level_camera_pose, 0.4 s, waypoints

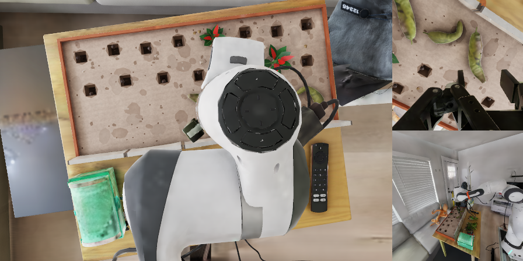R 64 636 0, 0 100 1, -77 0 -64, 48. Camera 777, 5 100 -6, 100 -5 0
R516659250500600501423500436048

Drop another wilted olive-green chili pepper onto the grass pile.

R516683250500600501423500436048
